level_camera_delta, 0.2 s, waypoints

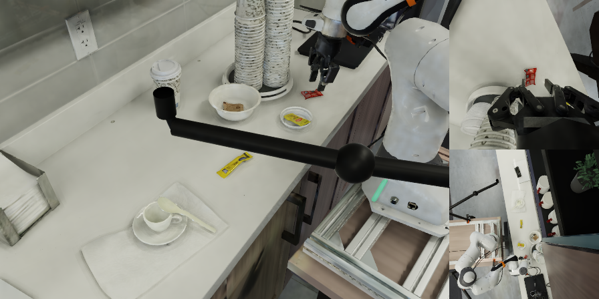R 277 682 1044, -12 99 -4, 28 -1 -96, 56. Camera 729, -1 68 74, 100 2 0

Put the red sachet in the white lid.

R494519504500490502501
